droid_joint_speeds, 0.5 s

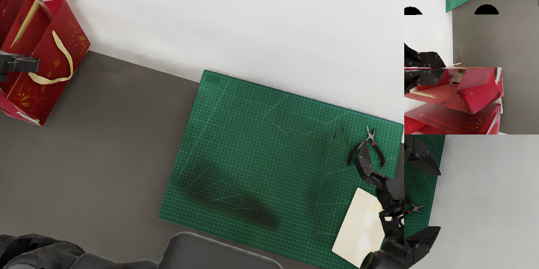R joints 21 -10 -27 -128 -13 31 34, 476 -341 127, 92 27 -30, 27 -96 -3, 108. L joints 81 84 105 -99 -65 -85 -23, 372 517 224, 42 -7 -90, 7 100 -4, 2. Camera 154 35 1016, 21 7 -98, 30 -95 0

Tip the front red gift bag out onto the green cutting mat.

[0.00, 0.00, 0.00, 0.00, 0.00, 0.00, 0.00, 0.00, 0.44, -0.01, 0.26, -0.30, 1.02, 0.36, -1.04, 1.00]
